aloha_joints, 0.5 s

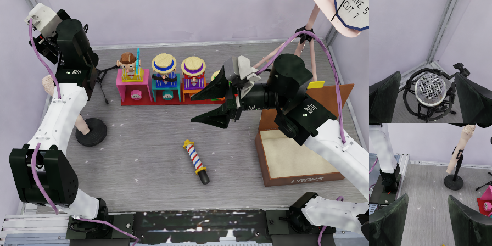R joints 37 66 67 -1 -55 -5, 183 1 399, -3 100 0, 100 3 8, 51. L joints -4 87 77 9 -51 -15, 457 398 372, 68 73 -1, 71 -66 24, 69. Camera -167 13 957, 49 3 -87, -2 -100 -4
[-0.068, 1.511, 1.352, 0.156, -0.890, -0.264, 0.80, 0.638, 1.157, 1.176, -0.018, -0.966, -0.083, 0.59]

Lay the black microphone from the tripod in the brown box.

[-0.068, 1.511, 1.352, 0.156, -0.890, -0.264, 0.81, 0.637, 1.164, 1.173, -0.034, -0.963, -0.086, 0.60]
